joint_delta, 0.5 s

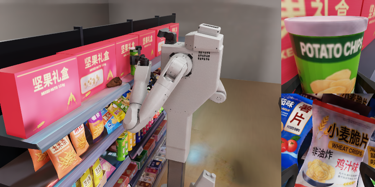R joints 42 -16 -4 149 3 -39 1, 364 -243 467, 93 2 -36, 13 -95 28, 89. L joints 27 32 -33 -151 69 47 -36, 384 -33 747, 68 -74 -3, -74 -68 0, 68. Camera -360 1677 1139, 35 -87 -34, -93 -38 0

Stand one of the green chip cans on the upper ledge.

R500500500500500500500499 L538532446511493441468494
